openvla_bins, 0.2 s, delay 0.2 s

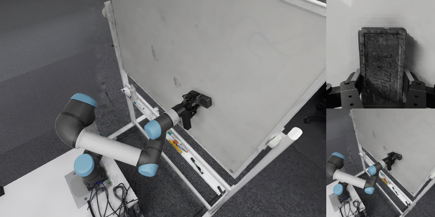R 172 -41 936, 77 -48 41, 19 80 58, 46. Camera 1300, 0 -61 -79

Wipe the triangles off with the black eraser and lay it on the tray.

129 129 128 128 128 128 17
